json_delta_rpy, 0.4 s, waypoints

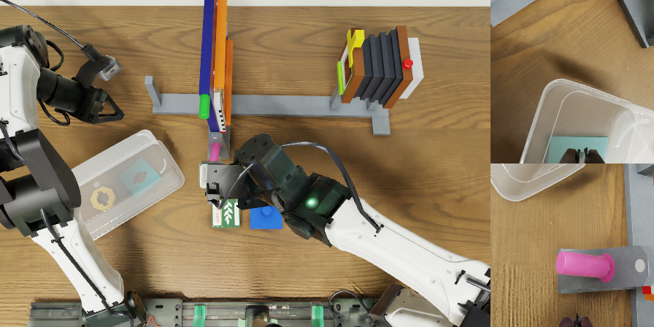R 264 54 166, 46 54 -70, 85 -5 52, 0. L 387 286 136, 3 -59 -81, -54 -69 49, 0. Camera 22 31 890, 33 -1 -94, 0 -100 1

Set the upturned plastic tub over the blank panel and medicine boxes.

{"right": {"position": {"x": -10.4, "y": 40.9, "z": -20.6}, "rotation": {"roll": -6.7, "pitch": -2.2, "yaw": 16.8}}, "left": {"position": {"x": -3.9, "y": -3.8, "z": -9.8}, "rotation": {"roll": 0.2, "pitch": 1.9, "yaw": 0.3}}}
